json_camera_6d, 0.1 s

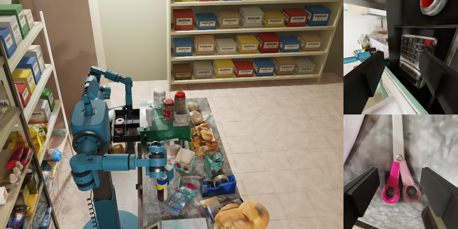R -50 423 2006, 1 81 59, 73 39 -56, 52. L -313 17 2374, 9 95 -31, -8 31 95, 44. Camera 1530, 0 -81 -58
{"right": {"position": [-0.050, 0.423, 2.006], "rotation": [0.685, -0.433, 0.585, 0.728, 0.393, -0.561], "gripper": 0.052}, "left": {"position": [-0.313, 0.017, 2.374], "rotation": [-0.993, 0.066, -0.101, -0.075, 0.313, 0.947], "gripper": 0.044}}

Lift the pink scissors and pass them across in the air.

{"right": {"position": [-0.050, 0.425, 2.007], "rotation": [0.686, -0.437, 0.582, 0.728, 0.392, -0.563], "gripper": 0.051}, "left": {"position": [-0.313, 0.017, 2.374], "rotation": [-0.993, 0.066, -0.100, -0.074, 0.314, 0.946], "gripper": 0.043}}
